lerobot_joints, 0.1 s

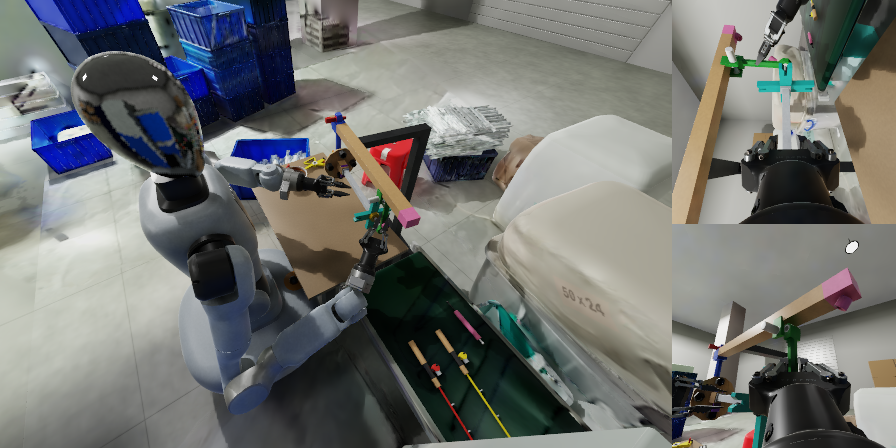R joints -79 67 35 113 40 15 -33, 481 -170 691, 70 51 49, 59 -80 -1, 18. L joints 59 -31 0 -132 36 11 9, 479 48 622, 78 -62 -9, -10 2 -100, 33. Camera 75 -585 1304, 32 57 -76, 87 -49 0
{"right_j1.pos": -79.0, "right_j2.pos": 67.1, "right_j3.pos": 35.5, "right_j4.pos": 113.3, "right_j5.pos": 40.3, "right_j6.pos": 14.9, "right_j7.pos": -32.9, "right_grip.pos": 18, "left_j1.pos": 58.8, "left_j2.pos": -31.1, "left_j3.pos": 0.1, "left_j4.pos": -131.5, "left_j5.pos": 35.6, "left_j6.pos": 11.4, "left_j7.pos": 9.1, "left_grip.pos": 33}

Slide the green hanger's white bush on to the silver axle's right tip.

{"right_j1.pos": -79.0, "right_j2.pos": 67.1, "right_j3.pos": 35.5, "right_j4.pos": 113.3, "right_j5.pos": 40.3, "right_j6.pos": 14.9, "right_j7.pos": -32.9, "right_grip.pos": 0, "left_j1.pos": 59.8, "left_j2.pos": -29.9, "left_j3.pos": -0.7, "left_j4.pos": -132.2, "left_j5.pos": 34.8, "left_j6.pos": 11.4, "left_j7.pos": 8.4, "left_grip.pos": 34}
